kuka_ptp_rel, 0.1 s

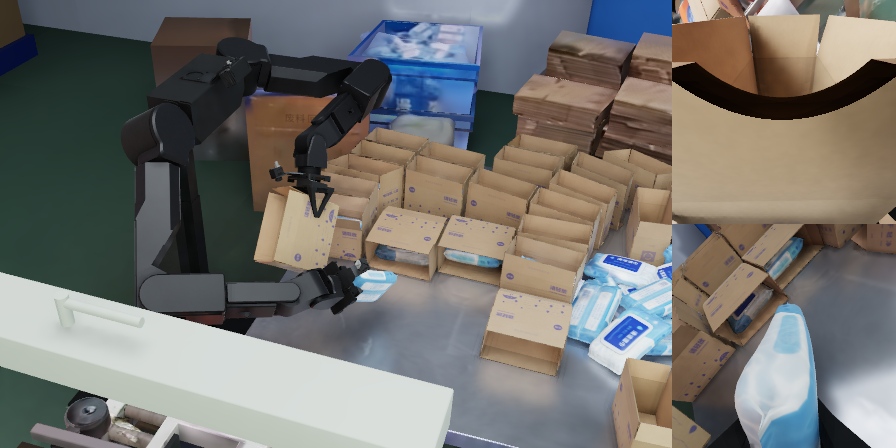R joints -32 47 48 -89 -82 22 38, 442 -151 135, 31 81 -49, 68 -55 -48, 29. L joints 74 -33 -96 128 38 -19 -49, 269 -14 212, 16 -59 -79, -75 44 -48, 88. Camera 866 -1466 1253, -28 78 -56, 94 34 0

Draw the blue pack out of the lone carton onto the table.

R: PTP_REL {A1 -1.18, A2 -2.88, A3 -0.01, A4 3.03, A5 -4.50, A6 -2.88, A7 2.57}
R: GRIP(17.9)
L: PTP_REL {A1 -4.47, A2 -0.84, A3 -0.06, A4 1.81, A5 -4.63, A6 4.79, A7 -0.76}
L: GRIP(82.5)
